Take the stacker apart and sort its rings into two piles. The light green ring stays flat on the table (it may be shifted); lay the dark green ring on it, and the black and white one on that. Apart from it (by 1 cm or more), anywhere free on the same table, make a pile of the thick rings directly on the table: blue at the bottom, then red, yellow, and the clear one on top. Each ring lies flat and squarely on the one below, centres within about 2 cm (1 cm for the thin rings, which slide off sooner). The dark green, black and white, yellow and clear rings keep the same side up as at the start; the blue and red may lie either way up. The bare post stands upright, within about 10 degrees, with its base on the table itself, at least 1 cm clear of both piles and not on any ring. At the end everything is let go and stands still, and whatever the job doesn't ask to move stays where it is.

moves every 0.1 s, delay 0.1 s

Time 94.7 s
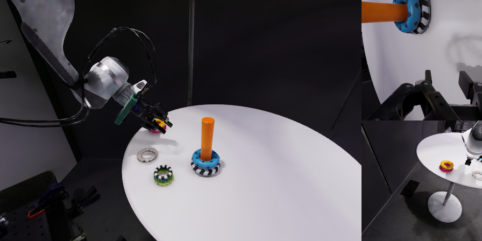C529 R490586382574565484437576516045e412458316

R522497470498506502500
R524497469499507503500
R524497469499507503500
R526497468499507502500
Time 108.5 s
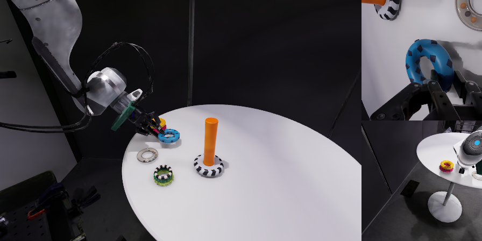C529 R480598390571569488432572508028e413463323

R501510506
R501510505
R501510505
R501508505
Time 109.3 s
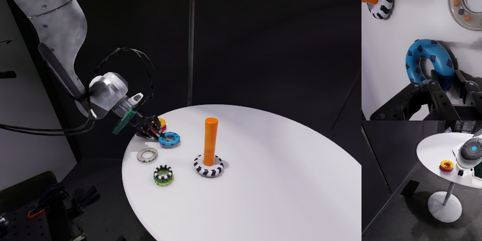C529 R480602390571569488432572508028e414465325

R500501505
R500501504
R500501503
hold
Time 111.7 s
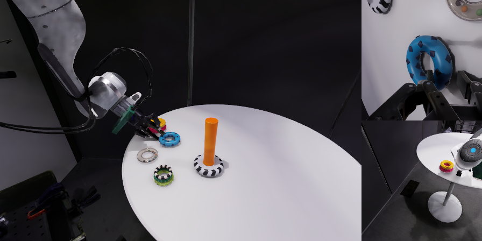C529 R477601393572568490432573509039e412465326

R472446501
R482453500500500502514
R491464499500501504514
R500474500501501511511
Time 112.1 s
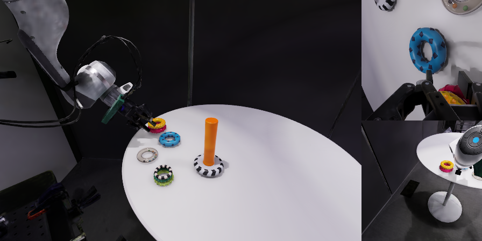C529 R469591397571569491431572509047e408460322

R504480504502500516500
R510484512503500522500
R515484518504499524500
R518485524505499525500
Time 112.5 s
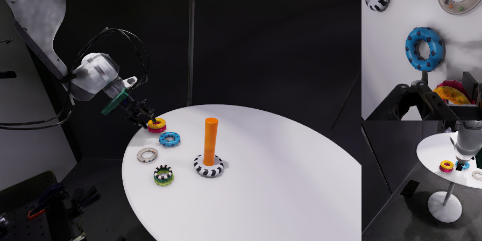C529 R469588398559580490420560510054e409458318

R518486527506499525500
R517489530506499525500
R517492531505498525500
R514495526504498518500
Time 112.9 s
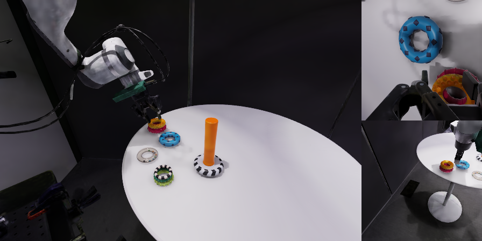C529 R473586403536593493408537512054e415459316

R513495524504498517500
R511495521503499516500
R510493520503499515500
R510492517502499511500
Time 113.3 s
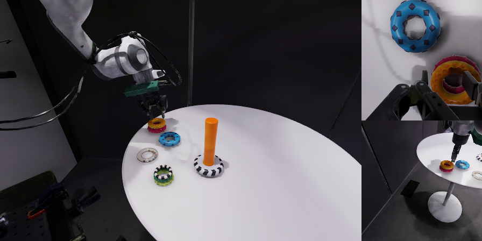C529 R475586409520598496403520512054e421462316

R510492515502500510500
R508492514502500510500
R509491514502500511500
R509490512502499509500
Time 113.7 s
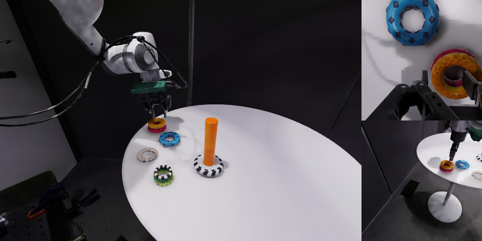C529 R476586412510599497401510512054e425466317

R510490512502499508500
R509490511502499508500
R507490509502500506500
R506490507502500504500
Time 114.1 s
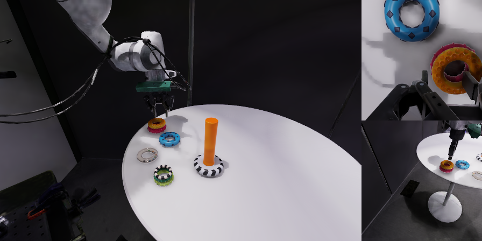C529 R478586414503600498401504511054e428468318

R505490505502500503500
R504490504
R504489503
R504490502
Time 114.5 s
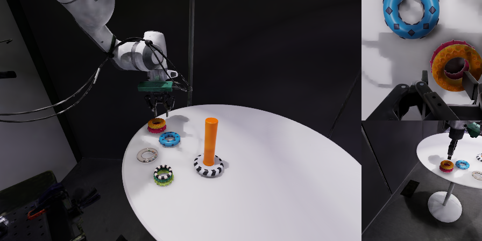C529 R478586415501600499401501512054e429469318

R503493501
R501497500
hold
hold
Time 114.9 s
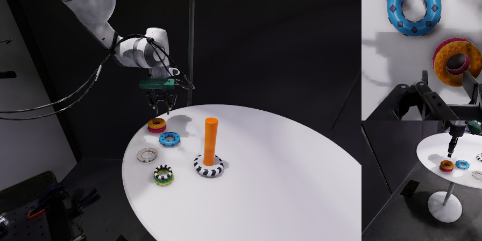C529 R479584415500600500401500512054e430469317

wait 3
R499509500
R499517500
R499529501
R501537502
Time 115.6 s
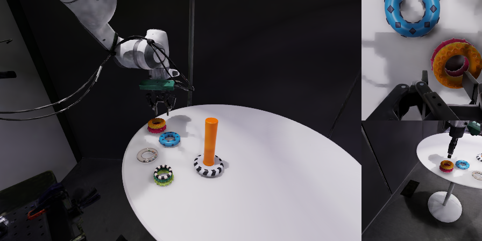C529 R479586415499600499401499511054e431470318

R503534503
R505532502500500497500
R506527502500500496500
R507522503500500496500
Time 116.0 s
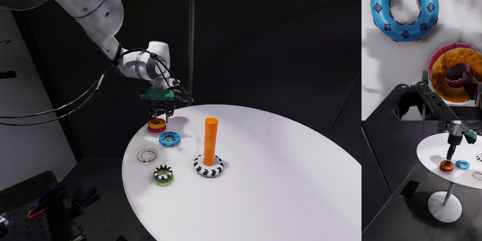C529 R477596415496600499401496511054e433474320

R508516503500500495500
R508513503500500495500
R509511504501501495500
R509510504501501495500
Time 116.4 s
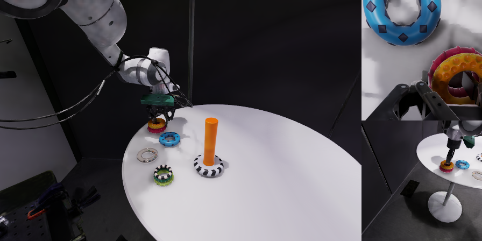C529 R477601415496600499401496511054e434477321

R509511504500501495500
R508511503500501495500
R508512504500501496500
R508509504500501496500
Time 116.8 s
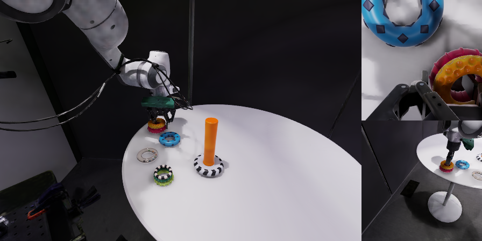C529 R477603415496600499401496510054e435478322

R509506504500501495500
R509504504501501495500
R509502504501501495500
R508502503500501495500
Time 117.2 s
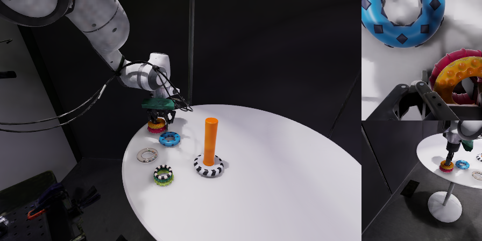C529 R477605415496600499401496510054e435479322

R508502503500501495460
R506501503500501496460
R503501502500501498460
R502500501500501499460
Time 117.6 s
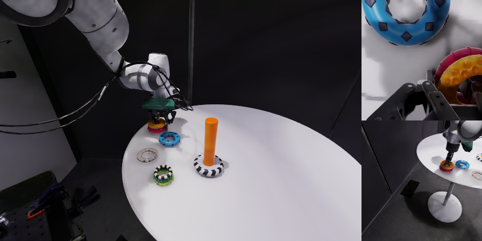C529 R478605415499600499401500511036e435479323

R502500500500501500469
R501500500500500500471
R501500500500500500471
R500501500500500500471
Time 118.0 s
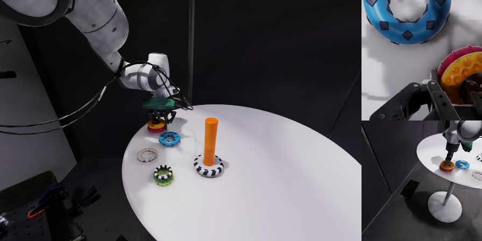C529 R479605416500600499401500512030e434479323

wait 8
R500492500
R500484500
R501466498
R501450495
R506448481
R510452468
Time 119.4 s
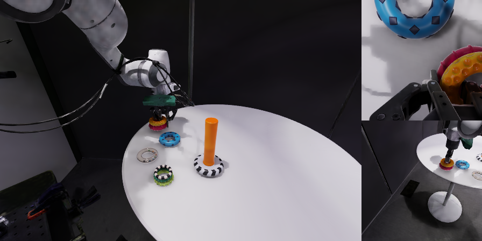C529 R481600417502600500401502512029e434477322

R507466467499499503490
R508480459499498504490
R508488455499498504490
R510491451500498504490
